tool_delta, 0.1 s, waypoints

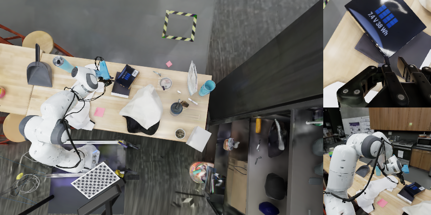R -404 1284 402, 42 90 13, 32 -1 -95, 23. Camera 1397, -1 99 13, 100 1 0

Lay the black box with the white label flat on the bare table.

R533469523486508473501
